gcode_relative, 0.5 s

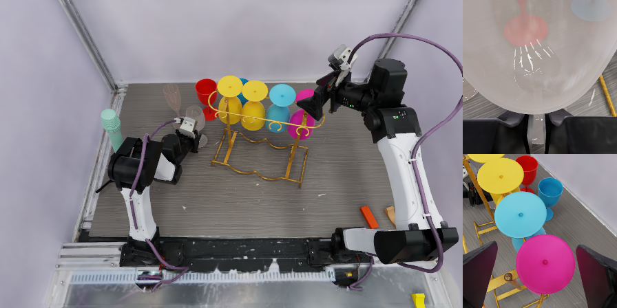R 346 -180 389, 65 72 -25, 75 -65 9, 86. L 446 173 47, 89 -41 -20, -42 -91 -1, 8. Camera -170 25 965, 50 2 -87, -1 -100 -2

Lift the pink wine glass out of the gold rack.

T1 G91 G1 X-0.6 Y-0.1 Z-0.1 A0.1 B0.1 C0.1 S86.6
T2 G91 G1 X0.8 Y0.7 Z-0.8 A0.1 B0.1 C0.3 S0.0
